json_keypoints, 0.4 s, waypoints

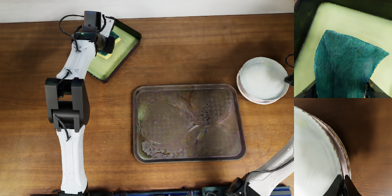R 405 -519 57, 39 22 -89, -14 -95 -29, 4. L 607 174 50, 53 -15 -83, -32 -95 -3, 45. Camera 28 32 898, 36 -1 -93, -4 -100 0
{"right": {"points": [357.7, -545.5, 164.2, 406.6, -508.1, 60.5, 403.3, -530.6, 53.6]}, "left": {"points": [543.2, 192.9, 149.3, 597.0, 143.7, 48.7, 617.5, 205.0, 50.4]}}

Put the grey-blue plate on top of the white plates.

{"right": {"points": [357.3, -543.1, 158.5, 405.5, -506.1, 54.6, 402.7, -525.0, 48.5]}, "left": {"points": [537.4, 191.4, 134.9, 589.3, 149.4, 32.1, 605.0, 196.4, 32.8]}}
